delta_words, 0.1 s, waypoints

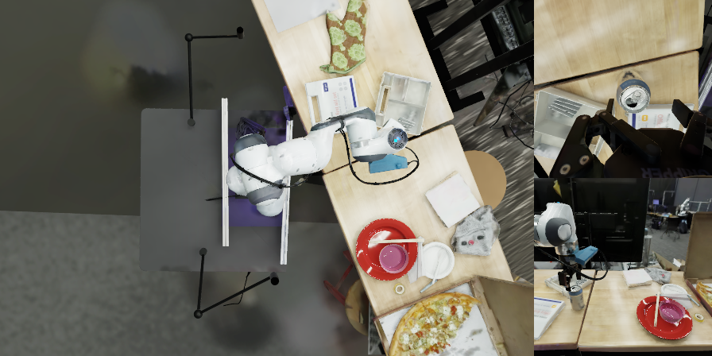R 451 1839 107, 0 100 -2, -99 -1 -15, 88. Camera 1988, 3 100 -1, 100 -3 0

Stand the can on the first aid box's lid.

R right 11 down 15 away 5 tipaway 1 ccw 1 tipright 1 close 1
